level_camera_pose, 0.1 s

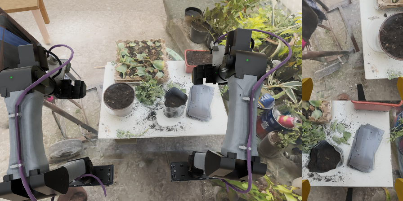R 222 531 395, -4 87 49, 100 1 6, 93. L -301 558 353, 0 89 46, 100 1 -2, 93. Camera 850, 1 87 49, 100 -1 0
R555633349496587549600501506093 L425639338500589546600501498093

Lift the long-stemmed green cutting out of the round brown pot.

L431640335503585553600502490093
